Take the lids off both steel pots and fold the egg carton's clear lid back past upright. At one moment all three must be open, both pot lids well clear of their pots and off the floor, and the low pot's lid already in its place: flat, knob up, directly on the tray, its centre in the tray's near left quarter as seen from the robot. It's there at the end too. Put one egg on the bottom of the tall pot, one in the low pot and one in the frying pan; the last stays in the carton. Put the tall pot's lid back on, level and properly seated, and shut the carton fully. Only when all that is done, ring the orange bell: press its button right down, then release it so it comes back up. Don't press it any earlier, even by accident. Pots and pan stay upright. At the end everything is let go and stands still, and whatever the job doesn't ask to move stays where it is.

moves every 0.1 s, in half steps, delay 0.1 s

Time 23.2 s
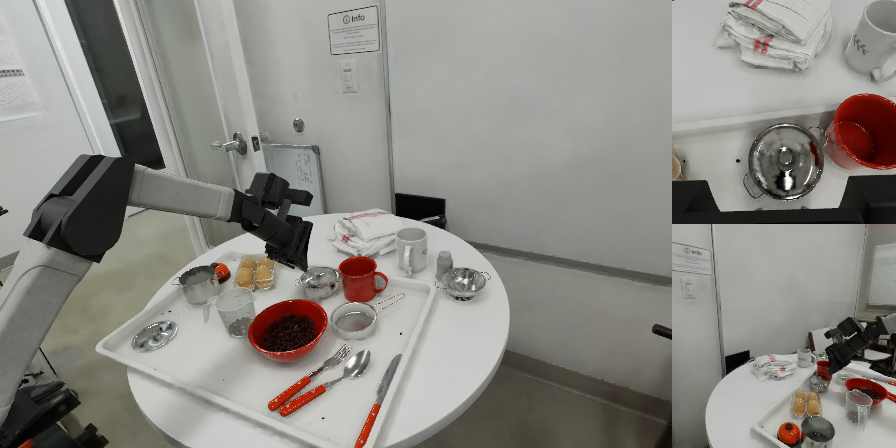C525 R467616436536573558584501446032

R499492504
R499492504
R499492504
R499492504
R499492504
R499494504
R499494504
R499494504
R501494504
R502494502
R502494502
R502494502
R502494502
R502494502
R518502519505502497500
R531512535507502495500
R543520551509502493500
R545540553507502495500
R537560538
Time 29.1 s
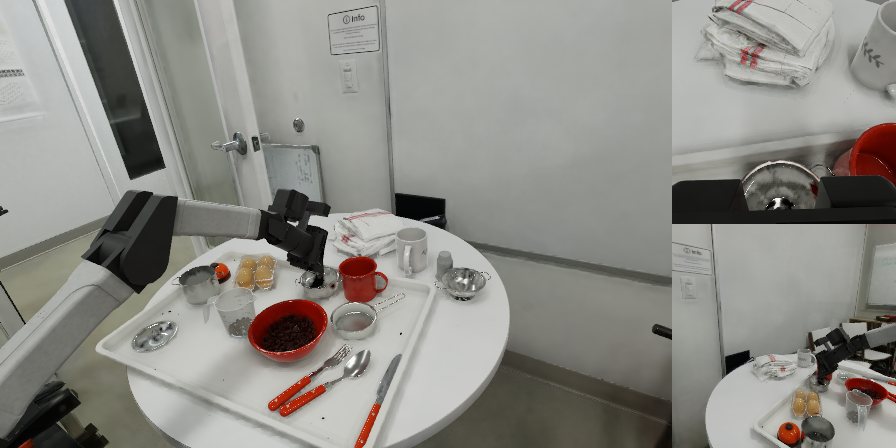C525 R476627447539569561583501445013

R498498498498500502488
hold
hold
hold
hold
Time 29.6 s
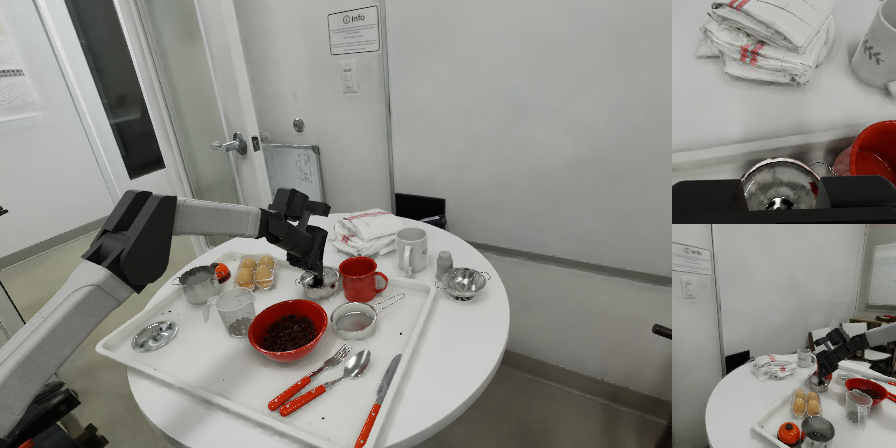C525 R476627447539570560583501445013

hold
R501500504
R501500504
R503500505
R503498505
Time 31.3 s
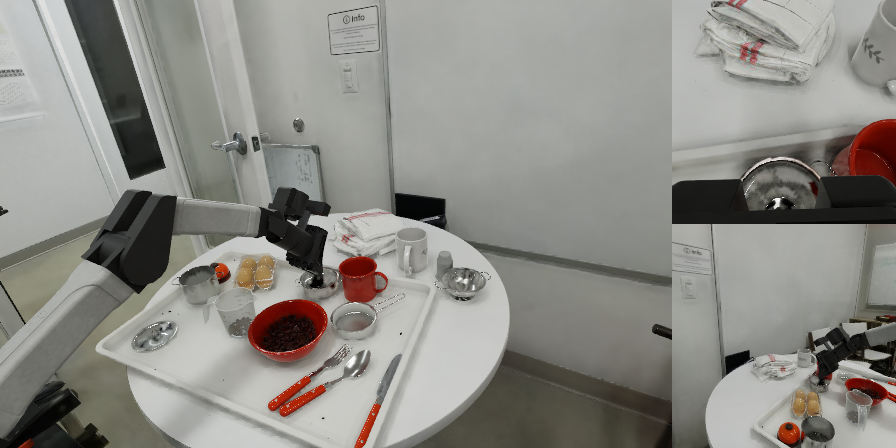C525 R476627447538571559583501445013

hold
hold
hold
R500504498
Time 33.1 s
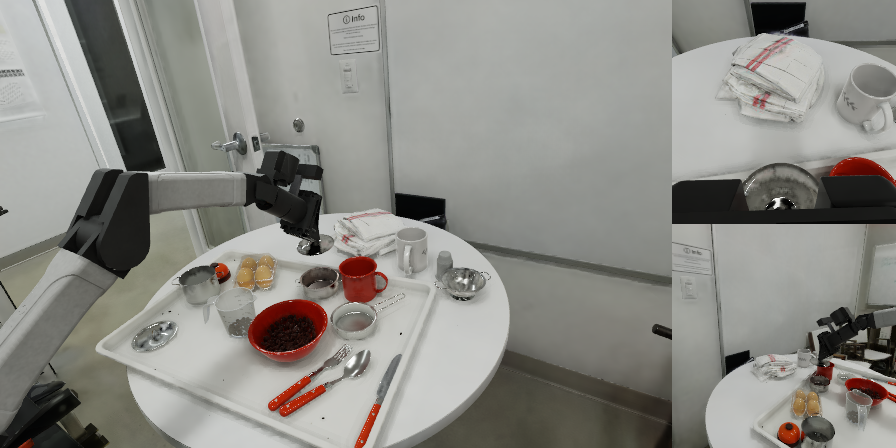C525 R475604447541565564584501445013

R427460461498488500490
R426458465503486496490
R426452467507484495490
R426446469509484493490
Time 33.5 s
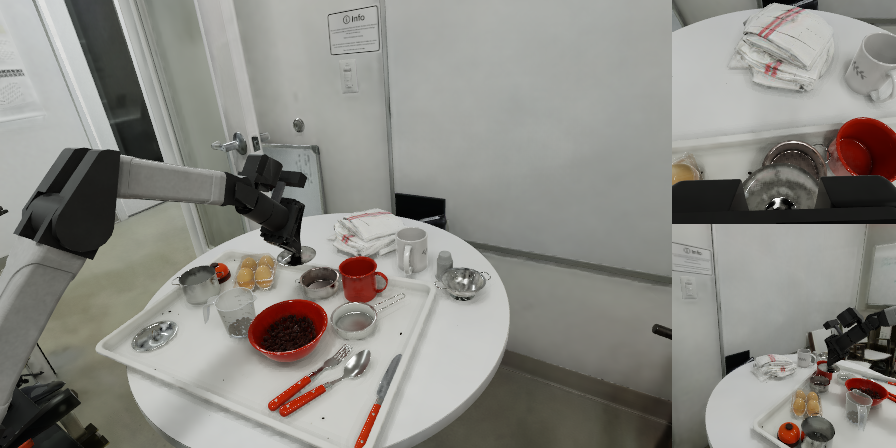C525 R463607438536571561586501448013

R425442471511482491490
R423444471511482491490
R444448484511484491490
R442452482511484493490
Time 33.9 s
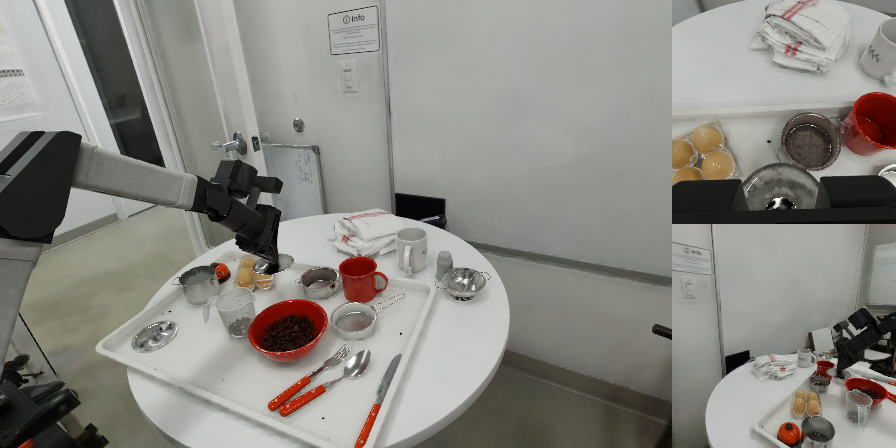C525 R451605431532571563589501454013

R439458475509484493490
R442464470507486495490
R434464468507484495490
R430462470509484495490
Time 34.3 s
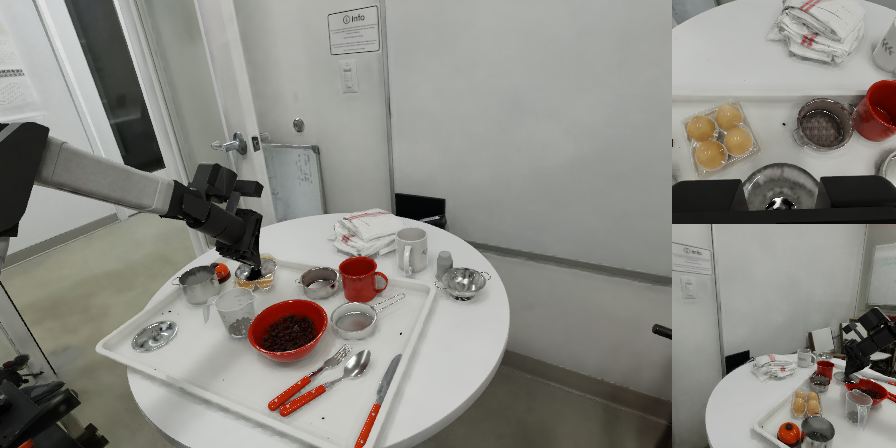C525 R443604426529570565591501458013

R436464469507486495490
R432466468507484495490
R430468466507484495490
R434472464507486497490
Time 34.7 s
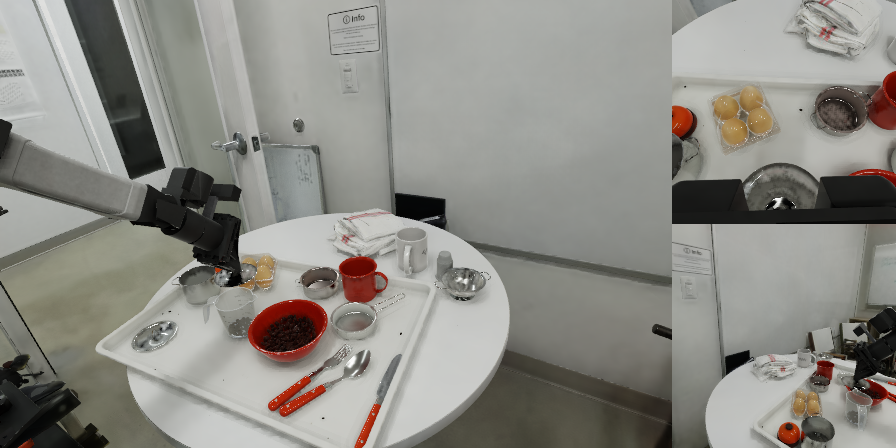C525 R432603420525570567593501463013

R431474462505484497490
R429476462507484497490
R433478460507486497490
R427480457505486497490
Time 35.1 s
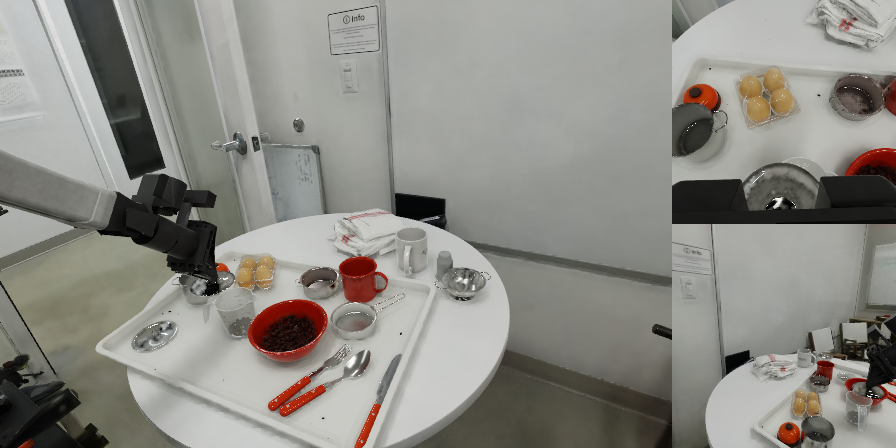C525 R421603413521571568595501470013

R427480457504486499490
R433482460504488499490
R437500459504490499490
R439518459504492499490
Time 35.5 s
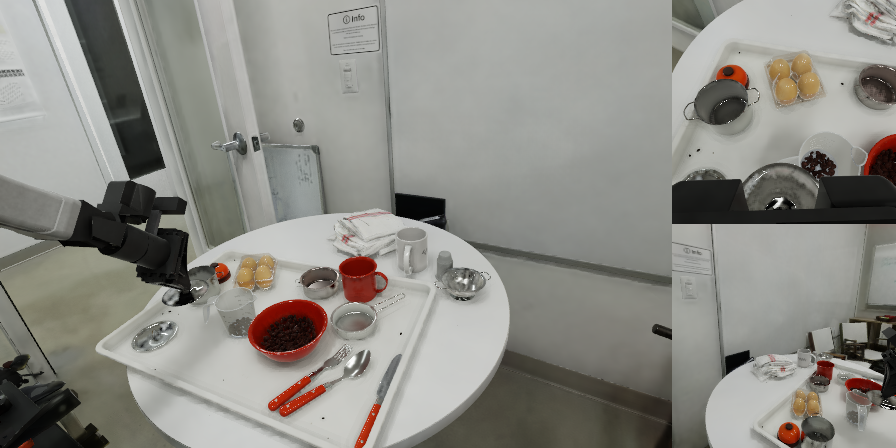C525 R410602408515570570597501478013

R449526462502494498490
R469540475
R489546490507500497490
R500558500509502495490
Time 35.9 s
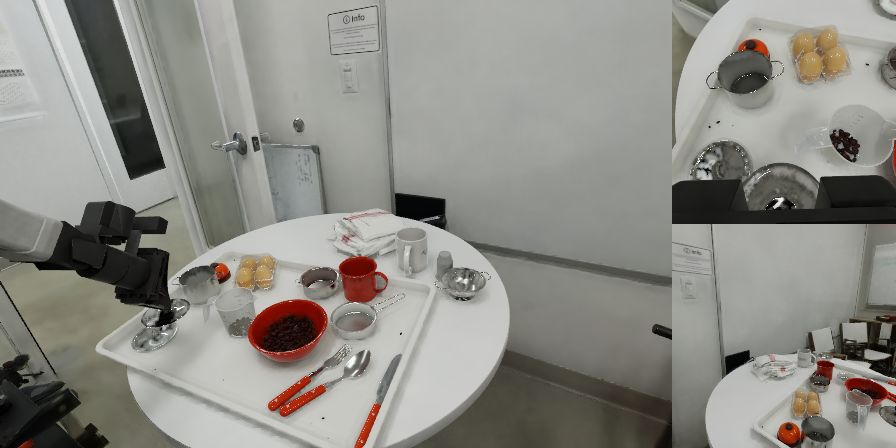C525 R403610402511571569598502482013

R502576500505502497490
R502584498
R502572502505502497490
R503546507508502497490
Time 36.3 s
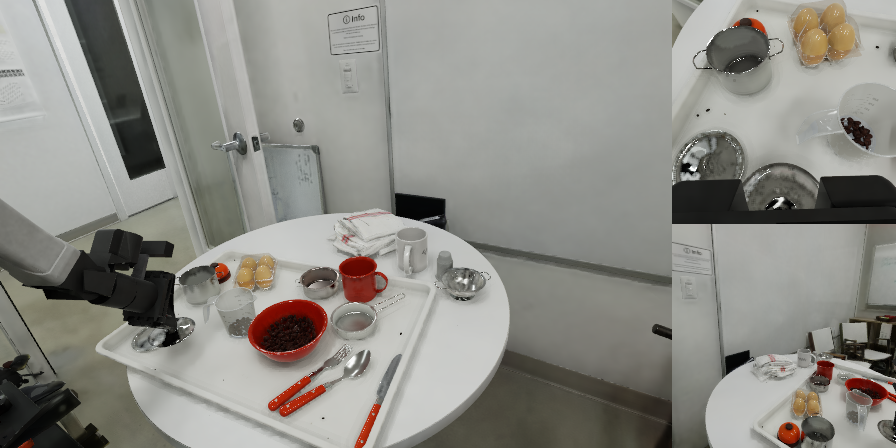C525 R402624401511573568598502482013

R503532508509502495490
R503524508509502495490
R503526505507502497490
R500530498
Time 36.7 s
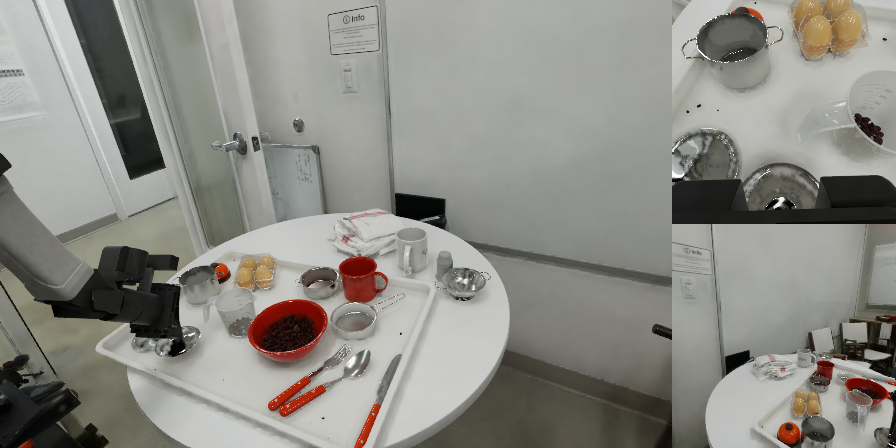C525 R403629403512570571598502482013

R501524494
R501520492
R501518492
R501522490
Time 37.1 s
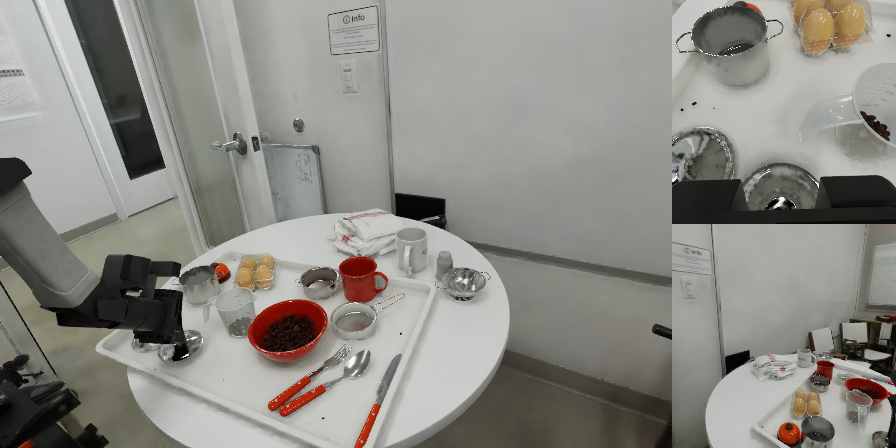C525 R403632404512569572598502482013

R502526488
R502524486
R502516486
R502510488
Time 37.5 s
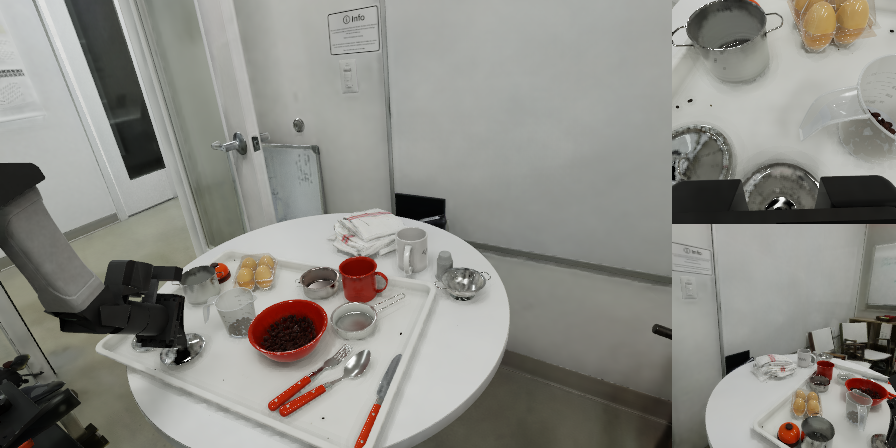C525 R403635404512569571598502482013

R502506488
R500508488
R500508486
R500510484
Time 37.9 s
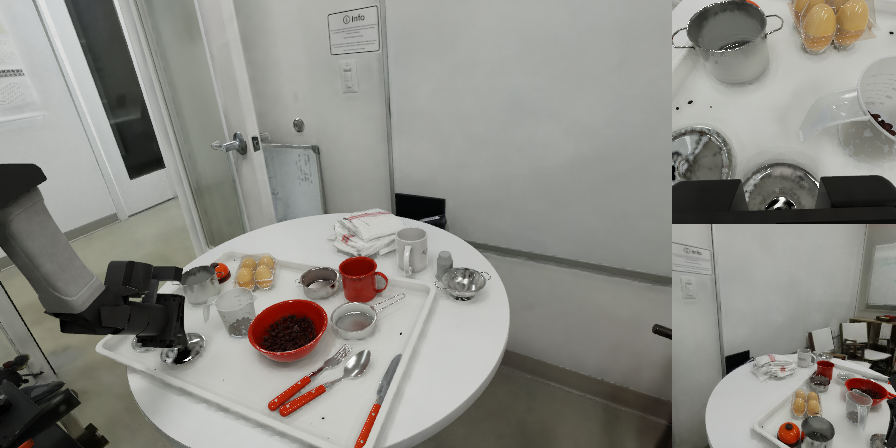C525 R403634404512568572598502482013

R502508486
R501506490
R503502496
hold
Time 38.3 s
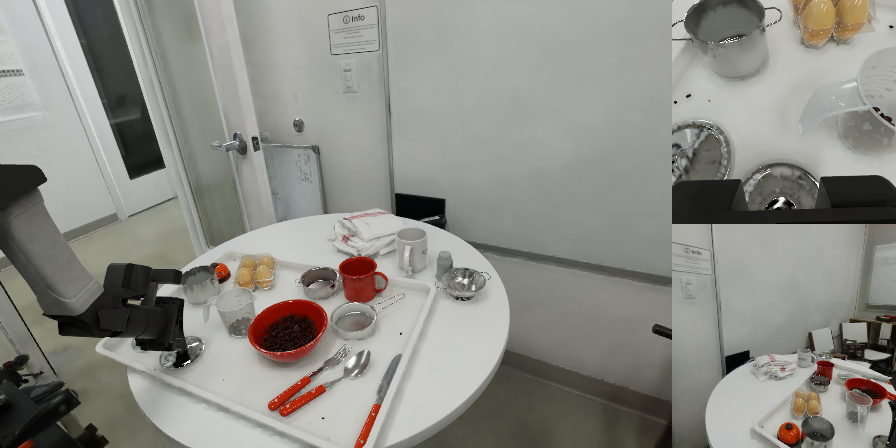C525 R403635402513569571598501481013

hold
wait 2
R500500500500502500520
R500500500500502500520
R500500500500502500519
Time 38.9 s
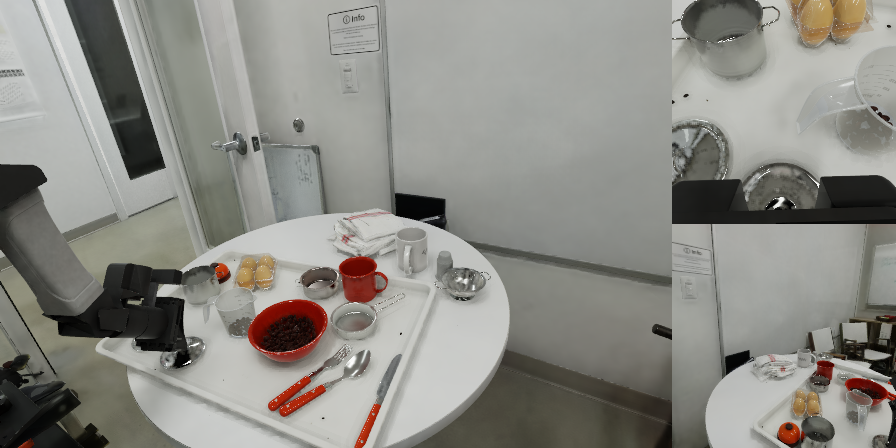C525 R403635402513569571598501480033

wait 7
R501480510506498499500
R503462519512498498500
R506436529519498497500
R508410542527498496500
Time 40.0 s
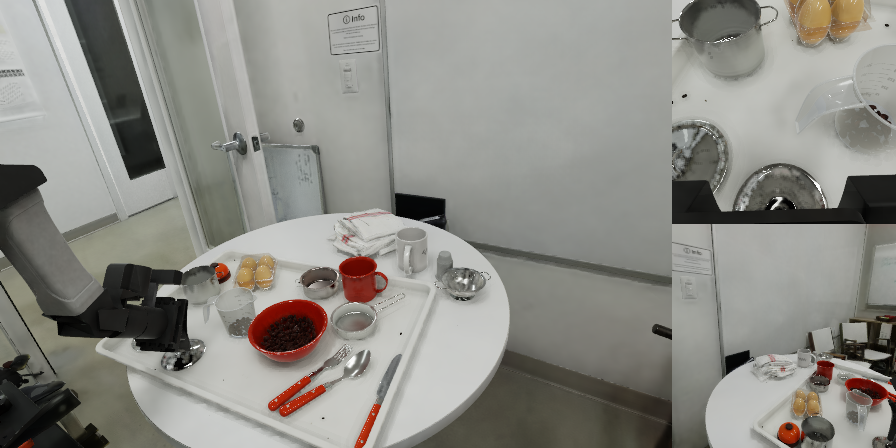C525 R403635402514569571598501480032

R508396542525498495500
R506396531519498497500
R504404517508500499500
R505412505
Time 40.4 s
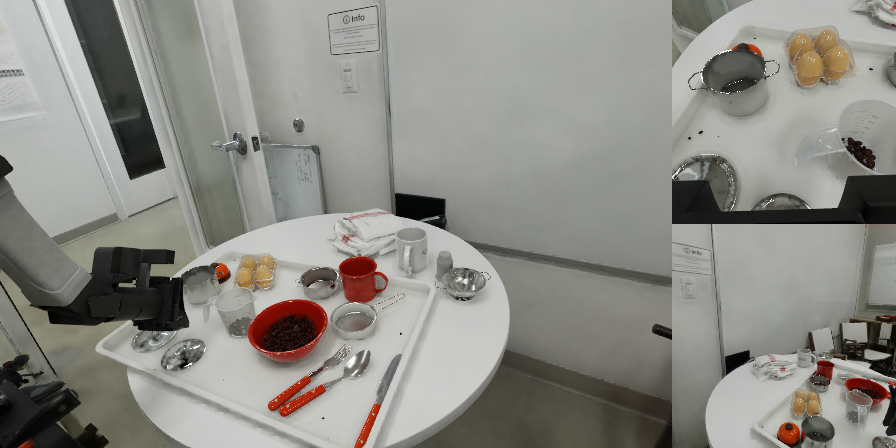C525 R404622407515560579598501480032

R516414514496508514500
R527414526494514525500
R534432533492520539508
R537452527491522547508
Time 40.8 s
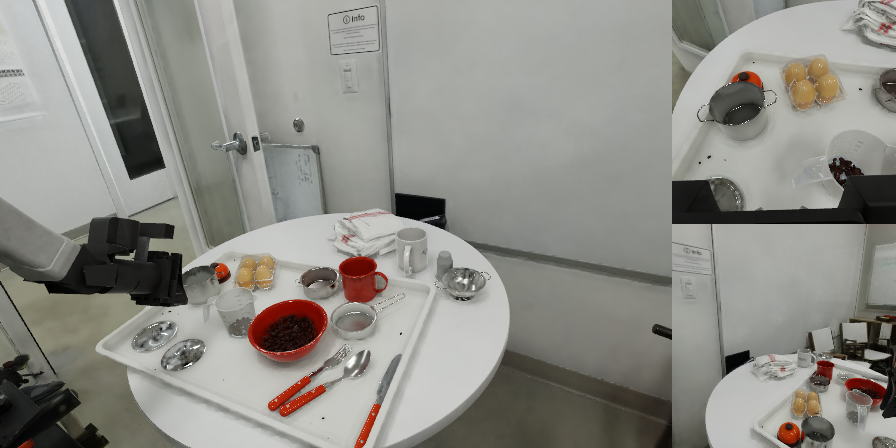C525 R408608413517559579596508474035

R529476522489522551508
R522496519486520555500
R519510521484520556506
R520508519486520559500
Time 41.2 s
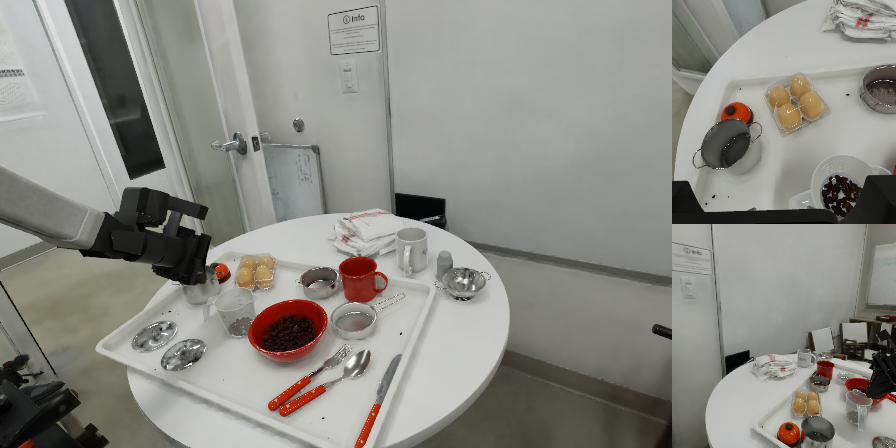C525 R416604419514563576588527461044

R523500523488522559507
R524492528490522557500
R524490530492522557506
R522490529492522557500
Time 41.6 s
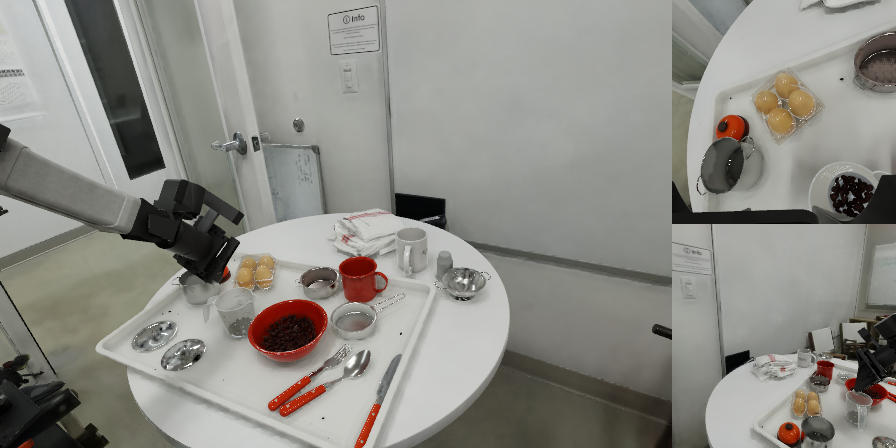C525 R421605425509568573575543450052

R520490527492522557506
R523490525492522557500
R523488525492522559507
R525488526492524559500
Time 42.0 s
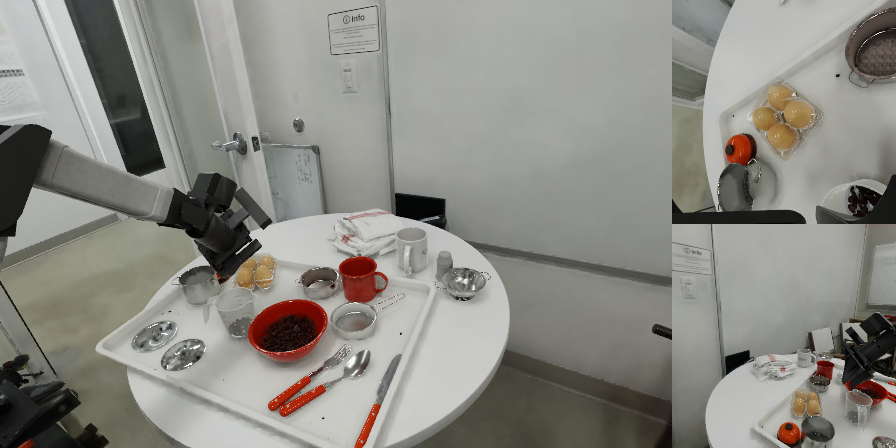C525 R427604431502570571556558441059

R524486528492524559507
R525486526490524559500
R524488528490524559506
R524492528492524559500
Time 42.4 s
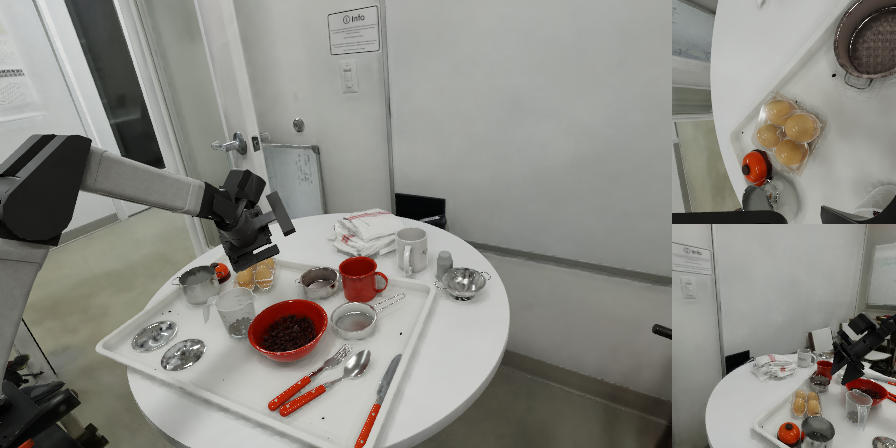C525 R434604439494571570530568433067

R521504525492522557506
R517512523490520553500
R512514518492516545500
R502512512493510535500
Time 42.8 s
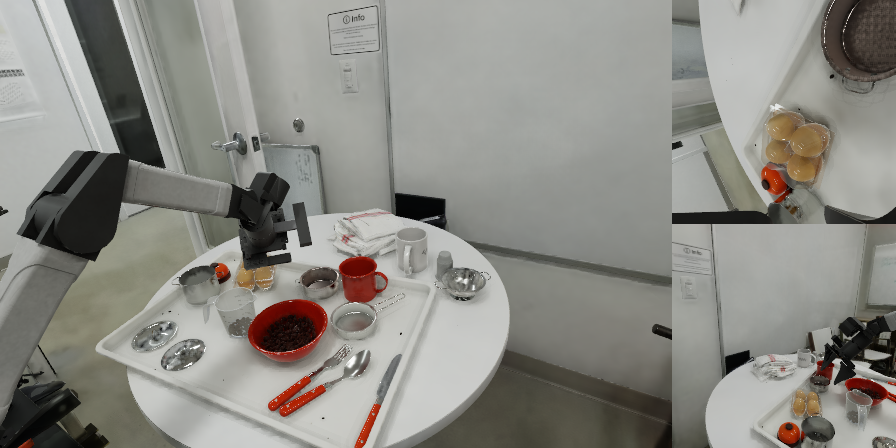C525 R439607445487571570507571430073

R497508506496506526500
R497504504497504518500
R499502504498502514500
R501502506501500510500
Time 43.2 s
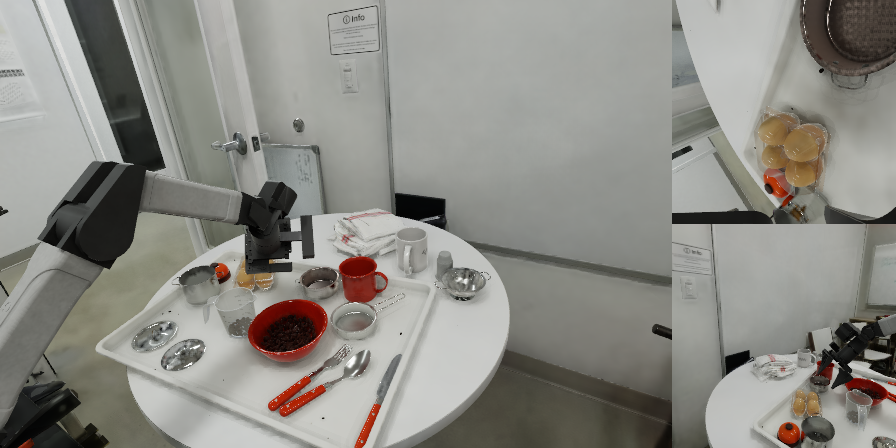C525 R438611447484571568499569428073

R501504508501500510500
R499504508501500510500
R501502508503500508500
R501494506503498507500
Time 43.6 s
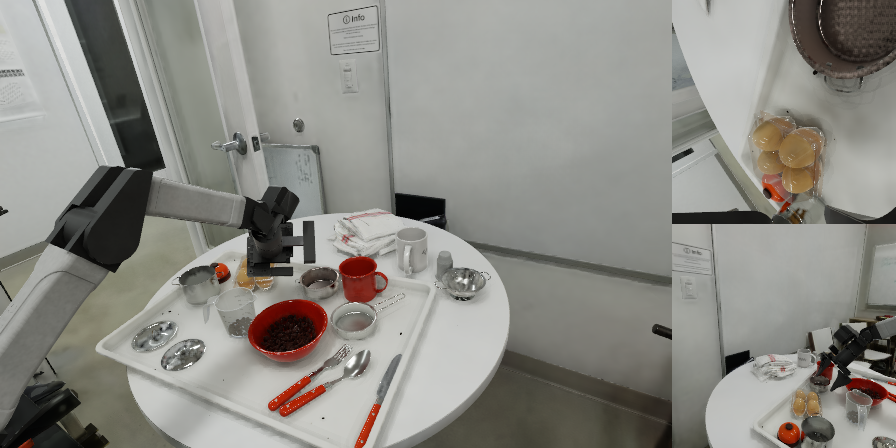C525 R439613447483572568496568427073

R501488506503498507500
R503484507505498505500
R503484505505498505500
R501486504503498505500
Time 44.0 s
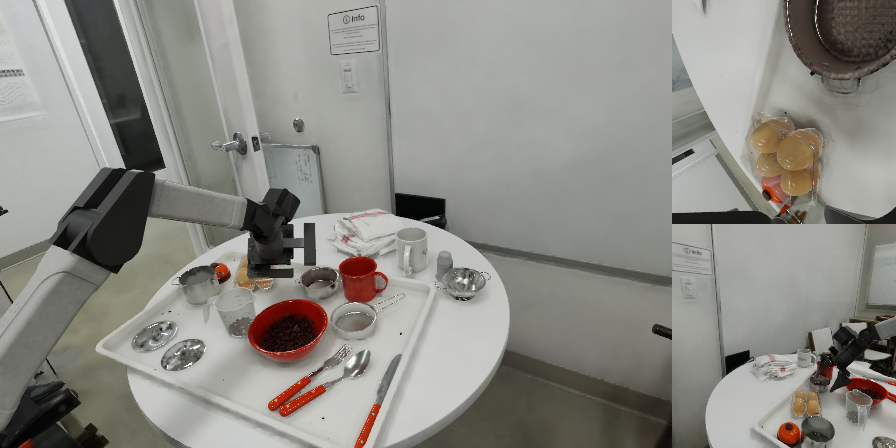C525 R439614447483572568495568427073

R501486504503498505500
R501488504
R500494500
R497500495
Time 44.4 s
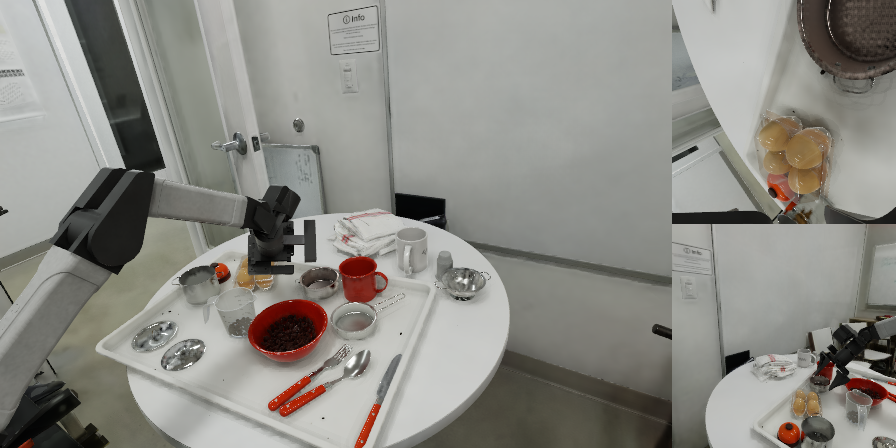C525 R439611449482569570496570429073

R497506493
R499506494
R501506494
R503504496
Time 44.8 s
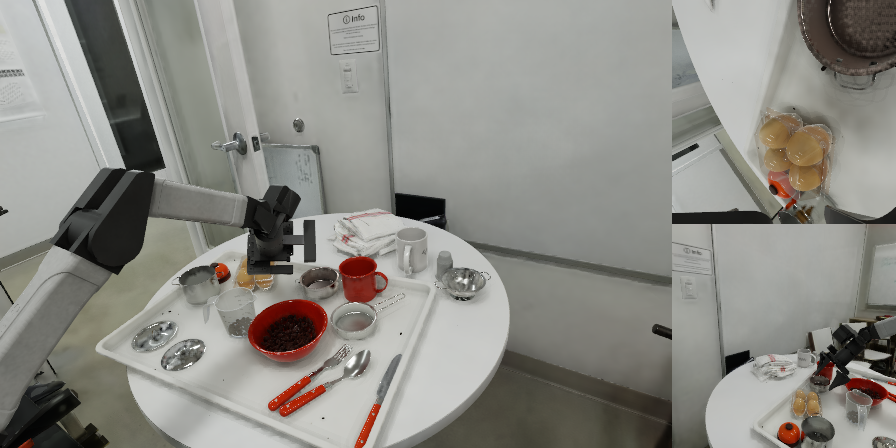C525 R438612448480570569495569428073

hold
hold
hold
hold
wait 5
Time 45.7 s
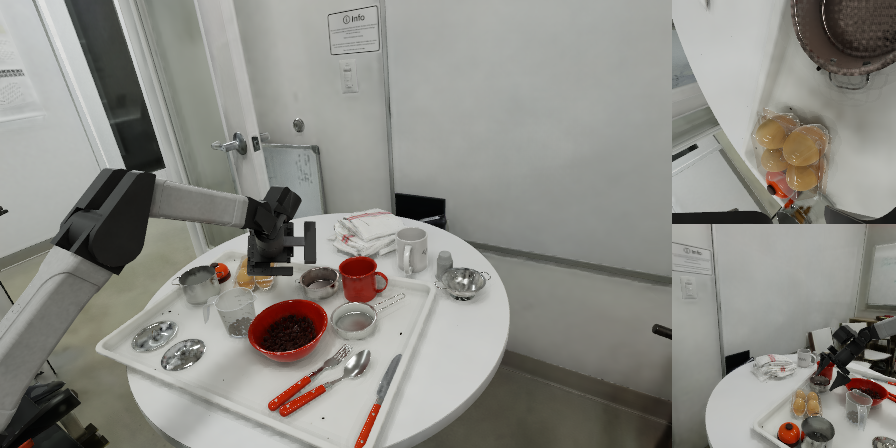C525 R438612448480570568495569428073

hold
R517514508502498498500
R533526513
R531528510
R524534501
R514532500498496500500
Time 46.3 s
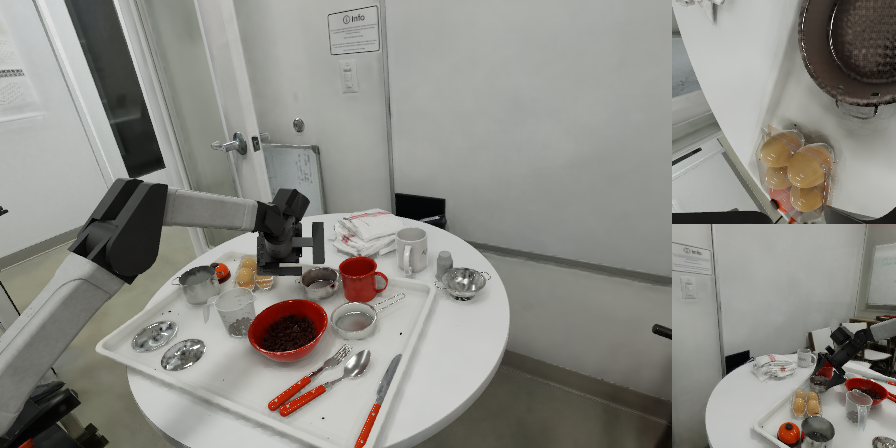C525 R443615451482569570494570429073

R509526505500494500500
R505522505502492500500
R504518503502494500500
R500518498
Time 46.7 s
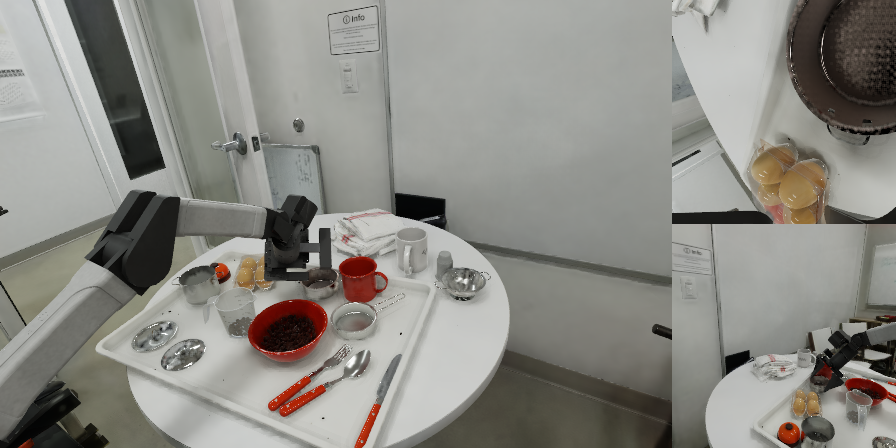C525 R446619452482569570495570429073

R497518495498494502500
R496518499
R494520499
R493518495
